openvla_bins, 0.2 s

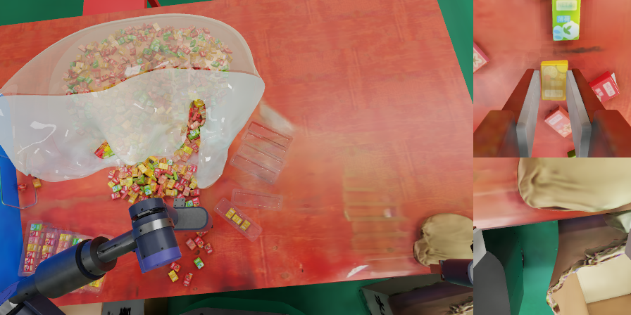R 475 240 675, 7 28 96, 100 2 -8, 90. L -129 178 816, 6 30 95, 100 -4 -5, 16. Camera 853, -7 -30 -95

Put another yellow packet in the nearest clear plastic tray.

128 128 128 128 128 128 254 156 110 124 132 145 184 27
